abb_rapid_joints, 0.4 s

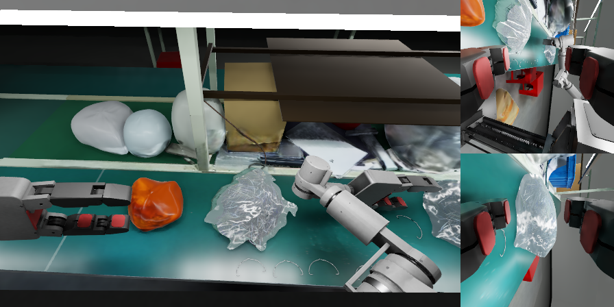R joints 136 -106 56 39 123 113 17, 557 -631 101, 14 -95 -26, -5 -27 96, 106. L joints -76 -46 60 -115 -119 89 -26, 405 261 258, 19 -93 -33, 1 -33 94, 106. Torso joints 540. Base. Head 0 46. Camera 137 1 741, 69 0 -72, 1 -100 0
T_ROB_R: MoveAbsJ [136.0,-106.2,55.9,38.6,123.3,112.9,16.8], vmax, fine, tool0;
T_ROB_R: g_MoveTo 106.0;
T_ROB_L: MoveAbsJ [-76.3,-45.7,60.1,-115.3,-119.3,89.2,-26.1], vmax, fine, tool0;
T_ROB_L: g_MoveTo 106.0;
Set_torso [540.3];
Set_base [0.0,0.0,0.0];
Set_head [0.0,45.7];

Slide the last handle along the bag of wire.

T_ROB_R: MoveAbsJ [138.2,-108.3,58.2,27.9,124.0,108.3,23.4], vmax, fine, tool0;
T_ROB_R: g_MoveTo 105.9;
